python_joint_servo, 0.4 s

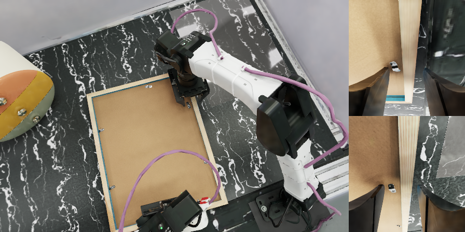R joints 23 129 108 -69 4 28, 380 -142 44, 4 -7 -100, -8 -99 7, 48. L joints -72 92 54 -51 0 24, 84 88 29, 2 -3 -100, -99 10 -2, 48. Camera 142 2 757, 27 -10 -96, -35 -94 0
right.servo_j([0.410, 2.258, 1.892, -1.207, 0.067, 0.484])
right.gripper.move(0.048)
left.servo_j([-1.262, 1.609, 0.941, -0.884, -0.005, 0.414])
left.gripper.move(0.048)

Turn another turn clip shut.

right.servo_j([0.401, 2.262, 1.901, -1.215, 0.074, 0.486])
right.gripper.move(0.019)
left.servo_j([-1.263, 1.603, 0.939, -0.895, 0.016, 0.410])
left.gripper.move(0.019)
